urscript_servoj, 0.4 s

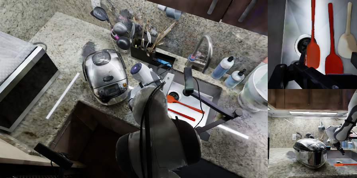R joints -9 39 -25 -107 -25 134 -36, 452 -417 43, -38 -41 -83, -44 87 -23, 83. Camera 245 -1 1008, 34 -27 -90, -62 -78 0
servoj([-0.1655, 0.6723, -0.4446, -1.8662, -0.4356, 2.3343, -0.6342])
rq_move(0)

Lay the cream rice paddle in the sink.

servoj([-0.1763, 0.6785, -0.4341, -1.8519, -0.4320, 2.3227, -0.6459])
rq_move(1)
